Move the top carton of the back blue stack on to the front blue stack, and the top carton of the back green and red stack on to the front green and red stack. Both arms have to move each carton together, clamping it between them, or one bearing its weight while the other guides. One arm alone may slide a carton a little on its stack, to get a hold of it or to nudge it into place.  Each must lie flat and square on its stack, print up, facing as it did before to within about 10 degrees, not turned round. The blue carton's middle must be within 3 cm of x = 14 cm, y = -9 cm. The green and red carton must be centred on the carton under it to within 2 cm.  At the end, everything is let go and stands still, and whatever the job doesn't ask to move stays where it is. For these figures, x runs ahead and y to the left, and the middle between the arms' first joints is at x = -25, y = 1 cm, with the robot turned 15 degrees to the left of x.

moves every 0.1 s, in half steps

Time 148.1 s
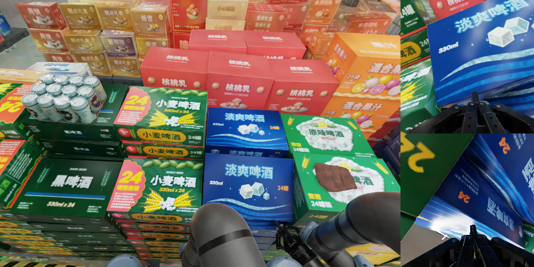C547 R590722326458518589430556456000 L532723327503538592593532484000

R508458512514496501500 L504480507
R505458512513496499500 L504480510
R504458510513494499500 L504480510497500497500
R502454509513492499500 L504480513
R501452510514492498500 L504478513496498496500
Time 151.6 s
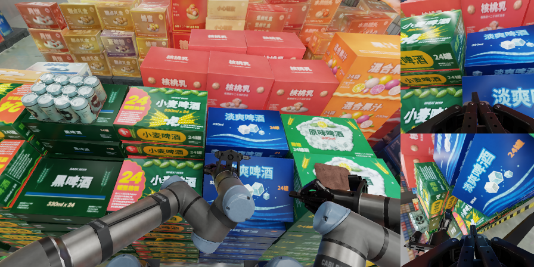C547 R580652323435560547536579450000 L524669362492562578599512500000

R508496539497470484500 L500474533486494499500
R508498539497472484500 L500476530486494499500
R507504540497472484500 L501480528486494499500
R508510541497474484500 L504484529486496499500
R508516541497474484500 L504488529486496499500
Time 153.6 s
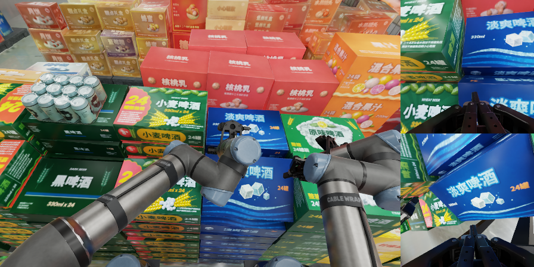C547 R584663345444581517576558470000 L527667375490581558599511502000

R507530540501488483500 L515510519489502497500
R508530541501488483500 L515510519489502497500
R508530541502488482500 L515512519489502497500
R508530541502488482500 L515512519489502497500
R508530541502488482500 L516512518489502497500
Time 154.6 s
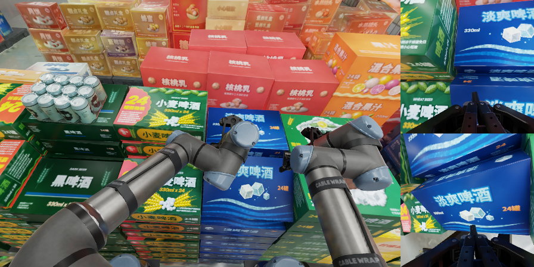C547 R586671357457590513587544480000 L531672380494587549600508499000

R506526543505492482500 L516514518489504494500
R506526546505492482500 L516514518489504494500
R506524543504492483500 L515514516490504495500
R505524541504494483500 L515514516490502495500
R504524543505494482500 L515514516490502495500
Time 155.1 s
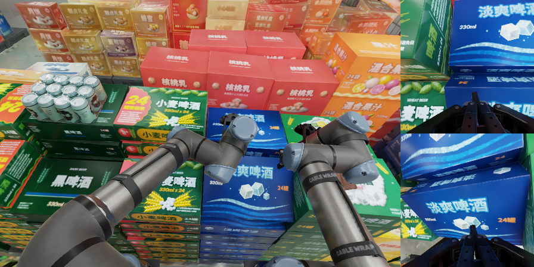C547 R587675363465593513592537485000 L533674382496590544600506497000

R503522545506494483500 L516516518489502494500
R503522545506494483500 L516516518489504494500
R503524545506494483500 L516516518490504492500
R503524545506494483500 L516516518490504492500
R502524544506494483500 L518516516492502494500
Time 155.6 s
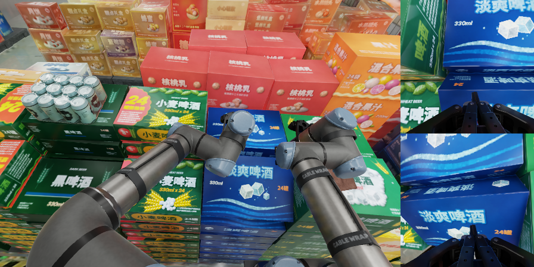C547 R588678370473595516595529489000 L535677385500592539600502495000

R502522544506496483500 L518516516492502494500
R499520544508496482500 L518516516492502494500
R499518544508496482500 L516516518490504492500
R498518542508496485500 L515514516490504492500
R499516541508496485500 L513514515492504494500
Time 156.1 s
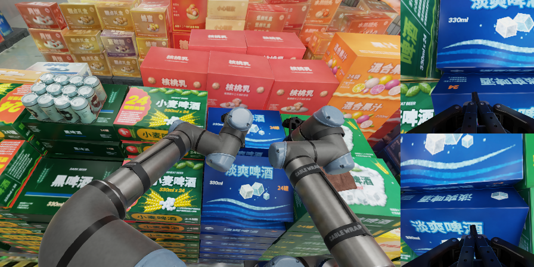C547 R588680376481596519597521492000 L538680387503594535600499494000

R500516538508496488500 L513512515492502494500
R498514534506498489500 L512510513493502495500
R499512528505498490500 L511508512493502495500
R499510525505498490500 L509506510494502497500
R497510524503498492500 L508506509496502496500
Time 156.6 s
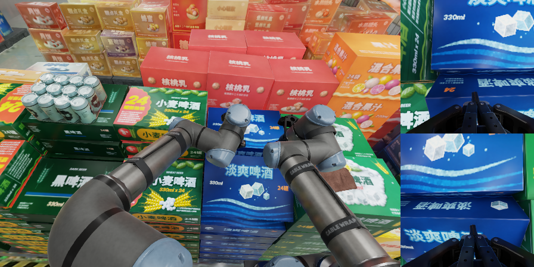C547 R588682381486597522599515494000 L539682389505595531600497493000

R498508521505498493500 L508506509
R498508521505500493500 L508506509496502496500
R498506518505500493500 L508504509
R498506518503500494500 L508504509
R498506515503500494500 L507502507497500497500
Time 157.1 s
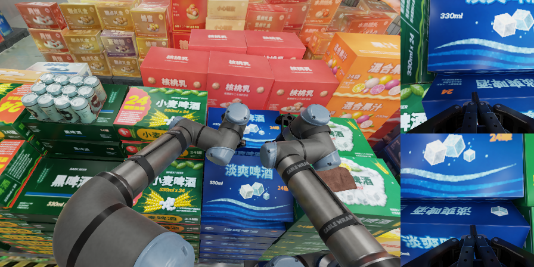C547 R587682384490596524599512495000 L540683390507595530600495493000

R498506515 L505502506
R498506513502500496500 L505502506497500497500
R498506513502498496500 L505502506
R498504510 L505502506
R498504510503498497500 L505502506497502497500
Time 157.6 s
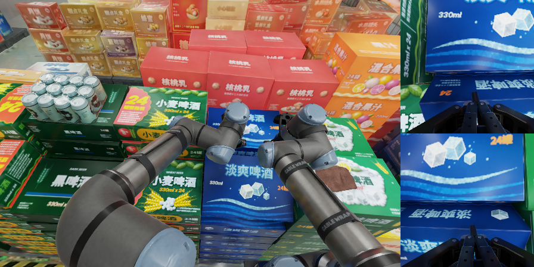C547 R587683386491596525599510495000 L541684390507596528600495493000

R498504510 L504500504
R498504510503500497500 L504500504
R500504508 L504500504
R500504508502500496500 L504500504
R500504508 L504500504497500497500
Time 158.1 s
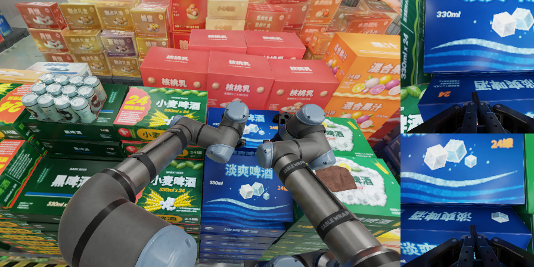C547 R587683387493596527600509496000 L541684391508596527599494492000

R500504508 L504500504
R500504508502500496500 L504502504
R500504508 L504502504
R500504508 L503502503
R500504506
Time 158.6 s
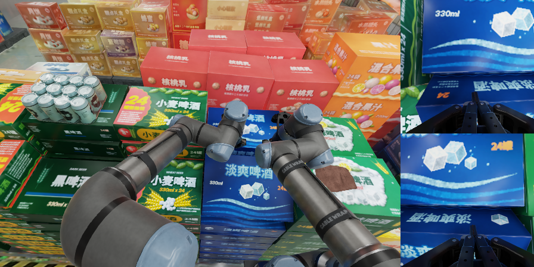C547 R587683388494596527600507496000 L542685391509596526599493492000

R498504504
hold
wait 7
R501510504 L500510506
R501520510 L501520510497500500500
R502530514497500500500 L501532516
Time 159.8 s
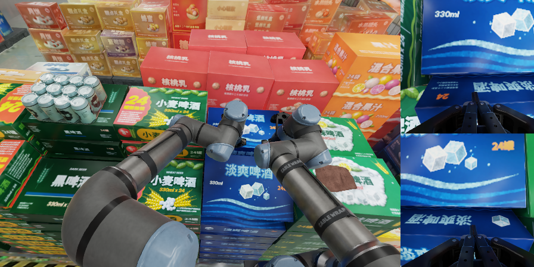C547 R586685389495596527600507496000 L542685392509596526599492492000

R502536517 L501540516494502500500
R502530514 L501532513
R501530513496500501500 L501532513
R501530513 L501532513494500500500
R501530513496500501500 L501532513
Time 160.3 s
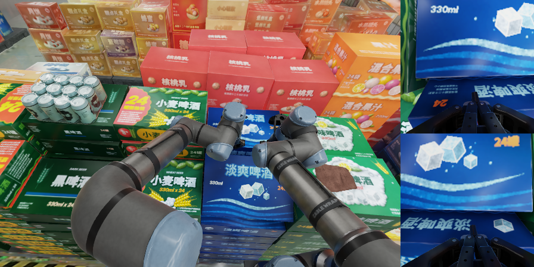C547 R586690391495596526600507496000 L542690394510597524599492492000

R501530513 L501532513
R502524511496500501500 L499526511
R501522510 L501524510496500501500
R501520510 L500522508
R501518510 L500522508
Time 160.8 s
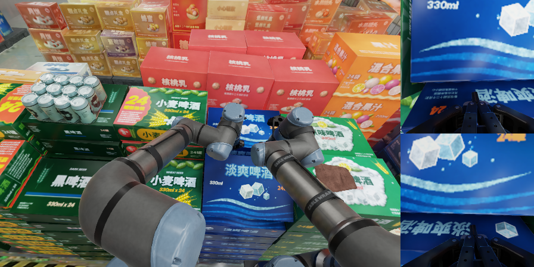C547 R587694393494597524600507496000 L542694396510597522599492492000

R501518510497500500500 L500522508
R501516510 L500520506
R501514507 L500516506
R501512507 L500514506
R501510507 L500514506
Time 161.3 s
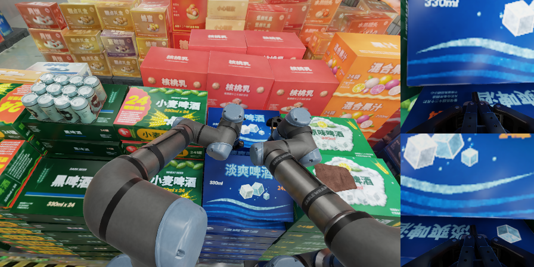C547 R587696394494597522600507496000 L542696397509597522599492492000

R501510507 L500516503
R501510507 L500516503
R500510506 L500514503497500500500
R501510504 L499514501
R501508504 L499512501
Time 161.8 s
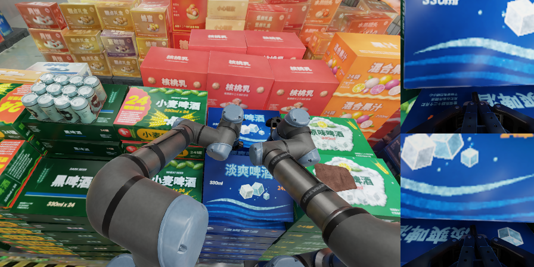C547 R587698395494597523600507496000 L542698398509597521599492492000

R501508504 L500512503
R500506503 L500510503
R500506503 L500510503
R500506503497500500500 L500508503
R500508503 L500508503
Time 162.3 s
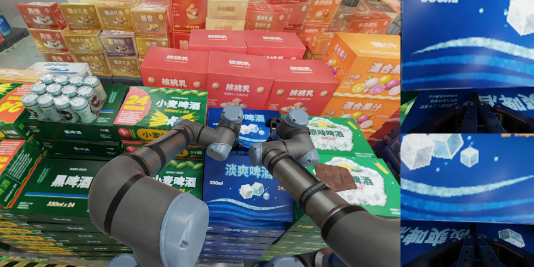C547 R587699395494597522600507495000 L542699398510597521599492493000

R500508503 L500508503
R500506503 L500510500497500500500
R501506504 L500510500
R501506504 L500510500
R501504504 L500508500
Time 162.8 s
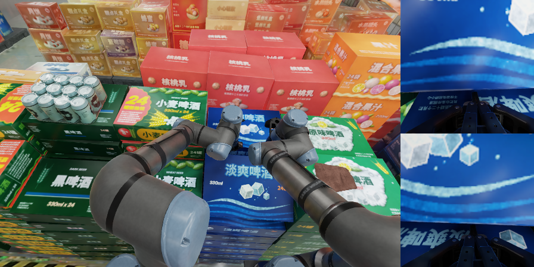C547 R587700396495598521600507495000 L542700399510597520599492493000

L500506500
L500504500
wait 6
R500500497 L500500500
L499502499
R499502496 L500502497
R500502494 L499502496
R499504493 L499504496
R500504494 L500504494
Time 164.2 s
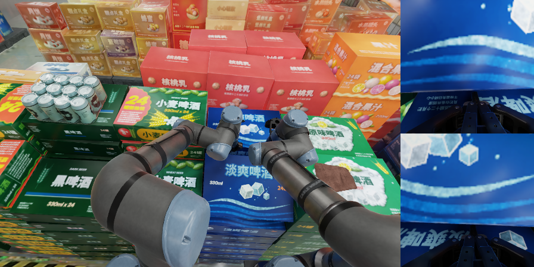C547 R587701396494598521600507495000 L542702398510598519599492493000

R499502496 L499502496
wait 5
R500502500
R500502497 L500500497
hold
hold
hold
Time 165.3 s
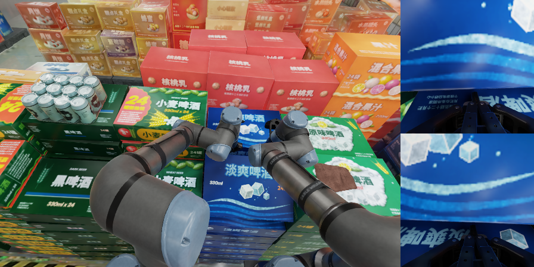C547 R587701395494598521600507495000 L542702398510598520599492493000

hold
hold
hold
hold
hold
hold
hold
R501502499
R500502497
L500502497
R500502497
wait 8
R500502494 L500502494
R499504493 L500504492
R499508493 L502508493
R499510493 L502510493
R499514496 L500514494
R499516496 L502516496
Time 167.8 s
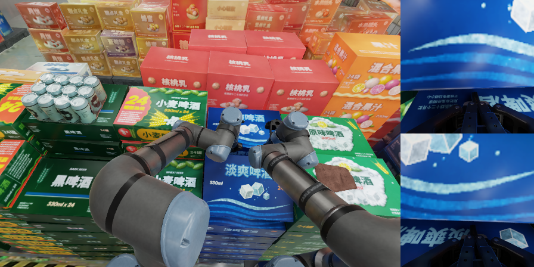C547 R587701395494597523600507495000 L542702398510597521599491493000

R499518496 L502518496
R500518497 L500520497
R500520497 L500520497
R499522499 L500522497
R499522499 L500520497
